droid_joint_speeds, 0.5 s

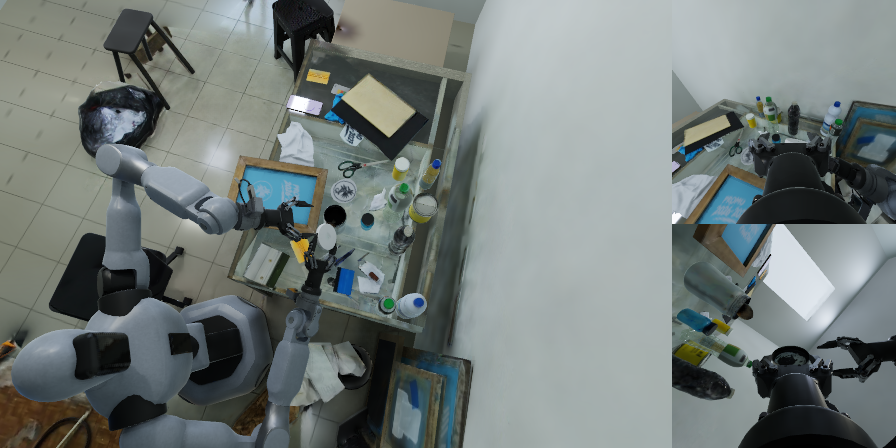R joints -3 68 -43 87 -67 -12 8, 608 199 291, 51 81 29, -65 15 74, 86. L joints 102 24 -94 -114 -141 35 -51, 583 235 383, 82 -11 -56, -13 -99 0, 90. Camera 552 -99 1441, 8 28 -96, 96 -28 0

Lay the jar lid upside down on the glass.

[-0.31, 0.13, 0.45, -0.01, 1.60, 0.59, -0.20, 0.49, 0.00, 0.00, 0.00, 0.00, 0.00, 0.00, 0.00, 0.00]
